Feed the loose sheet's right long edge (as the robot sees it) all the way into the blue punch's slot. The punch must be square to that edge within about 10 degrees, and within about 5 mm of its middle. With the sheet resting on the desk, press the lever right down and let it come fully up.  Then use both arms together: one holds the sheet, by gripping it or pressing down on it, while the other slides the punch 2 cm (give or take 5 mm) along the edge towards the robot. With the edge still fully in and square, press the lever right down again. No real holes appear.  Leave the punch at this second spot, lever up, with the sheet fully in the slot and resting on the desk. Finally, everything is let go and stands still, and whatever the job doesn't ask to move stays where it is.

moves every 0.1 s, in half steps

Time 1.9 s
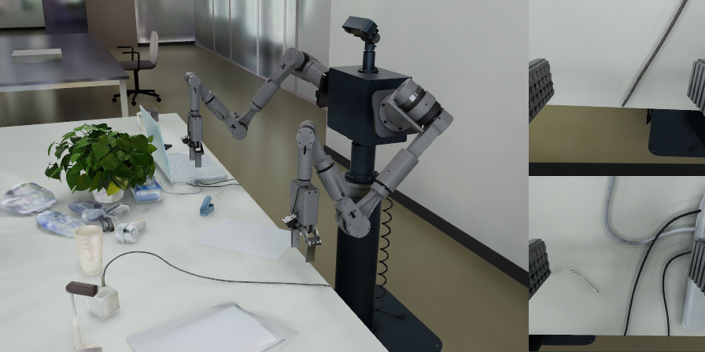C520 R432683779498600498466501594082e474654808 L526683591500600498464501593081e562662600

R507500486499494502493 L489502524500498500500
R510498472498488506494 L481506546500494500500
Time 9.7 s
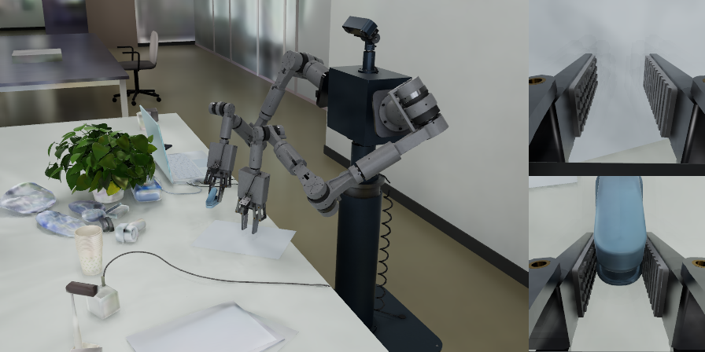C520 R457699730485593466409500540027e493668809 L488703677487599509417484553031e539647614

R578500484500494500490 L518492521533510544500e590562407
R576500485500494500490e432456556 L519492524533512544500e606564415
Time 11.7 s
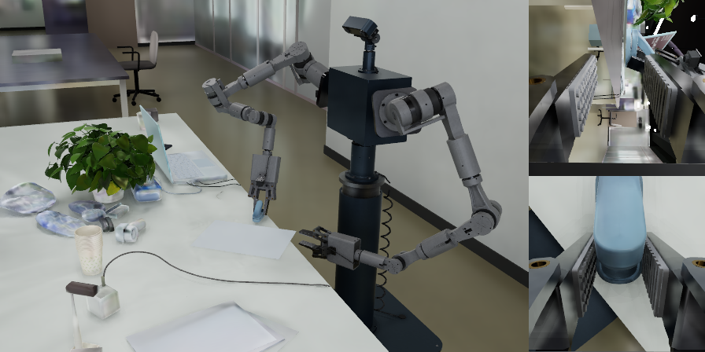C520 R496706717488593465405500531027e457623799 L531710679421500561499400500031e651664609

hold
hold
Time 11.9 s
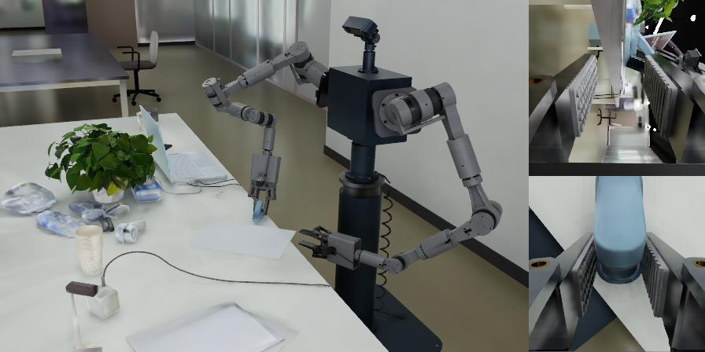C520 R496706717488593465405500531027e457623799 L531710679421500561500400500031e651664609

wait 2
L493500506
L487500512
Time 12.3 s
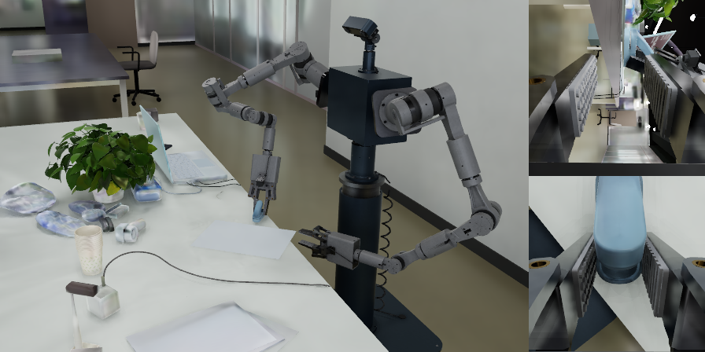C520 R496706717488593465405500531027e457623799 L530710680421500561500400500031e650665609

L477500517
L470500523
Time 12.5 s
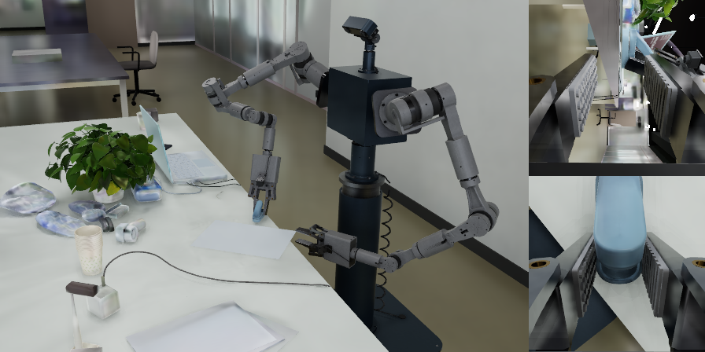C520 R496706717488593465405500531027e457623799 L527710682421500561500400500031e649666610

L467496526
L467498526
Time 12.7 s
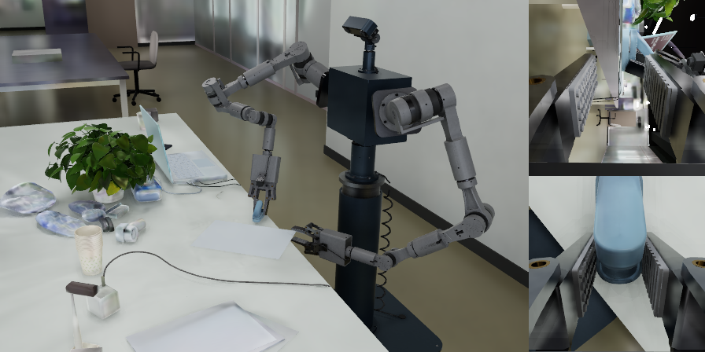C520 R496706717488593465405500531027e457623799 L524710685421500561500400500031e646668612

L473498520
L479498516
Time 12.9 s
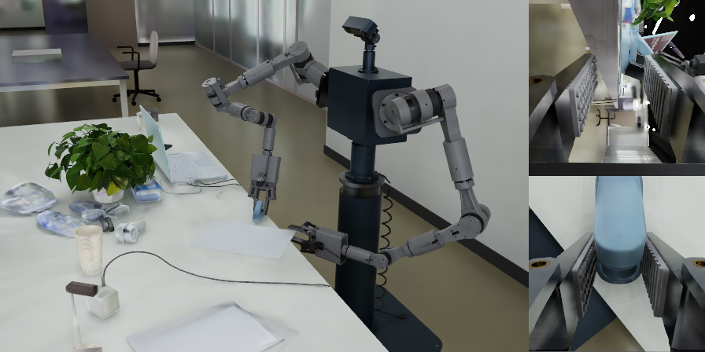C520 R496706717488593465405500531027e457623799 L521709687421500561500400500031e644669613

L490500509500500500468
L497500503500500500468
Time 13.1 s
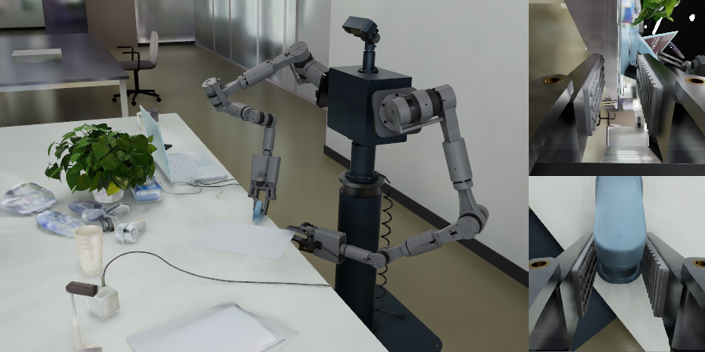C520 R496706717488593465405500531027e457623799 L521709687421499561500400499022e644670614

L500500500500500500478e497500490
hold
